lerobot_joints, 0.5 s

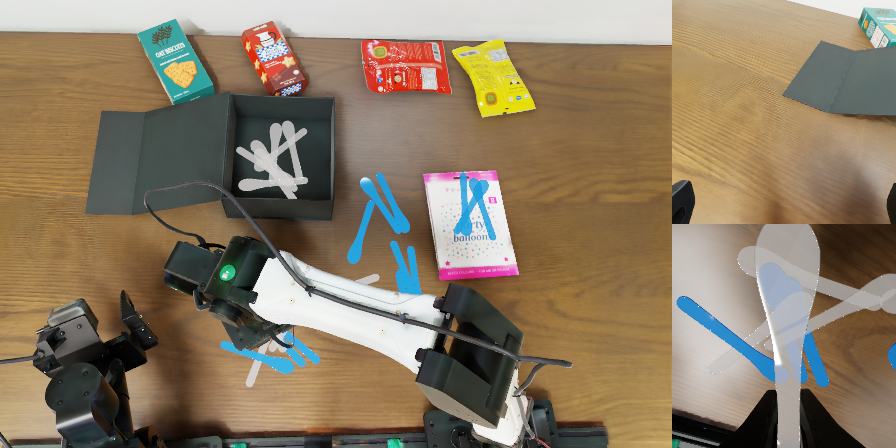R joints 62 116 93 -72 0 38, 179 69 101, -3 -7 -100, 41 -91 5, 11. L joints 11 1 7 -29 -3 -7, 211 304 135, 89 25 -39, 30 -95 8, 90. Camera 31 45 924, 33 -10 -94, -11 -99 7
{"right_j1.pos": 61.7, "right_j2.pos": 115.5, "right_j3.pos": 92.7, "right_j4.pos": -71.6, "right_j5.pos": 0.1, "right_j6.pos": 37.6, "right_grip.pos": 12, "left_j1.pos": 10.6, "left_j2.pos": 0.9, "left_j3.pos": 6.8, "left_j4.pos": -29.1, "left_j5.pos": -3.4, "left_j6.pos": -7.1, "left_grip.pos": 100}

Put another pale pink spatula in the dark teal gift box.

{"right_j1.pos": 61.7, "right_j2.pos": 113.2, "right_j3.pos": 93.8, "right_j4.pos": -71.8, "right_j5.pos": 0.0, "right_j6.pos": 37.6, "right_grip.pos": 0, "left_j1.pos": 10.6, "left_j2.pos": 0.9, "left_j3.pos": 6.8, "left_j4.pos": -29.1, "left_j5.pos": -3.4, "left_j6.pos": -7.1, "left_grip.pos": 100}
